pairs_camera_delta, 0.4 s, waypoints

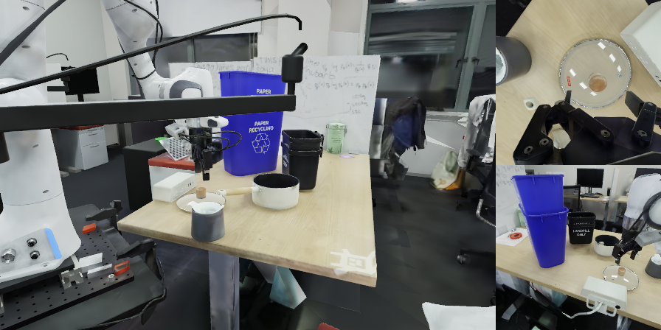R -154 39 1013, -1 96 27, -43 -25 87, 86. Camera 434, 1 -96 -29

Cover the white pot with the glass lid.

position x=-8 y=+14 z=+8 rotation rx=+1.1 ry=+0.3 rz=-0.3 grip=-1
